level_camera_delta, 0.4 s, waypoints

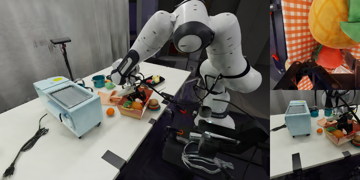R 43 559 717, 47 87 -17, -81 50 30, 64. Camera 598, 0 52 85, 100 0 0

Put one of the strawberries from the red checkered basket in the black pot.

R501500501500500499447
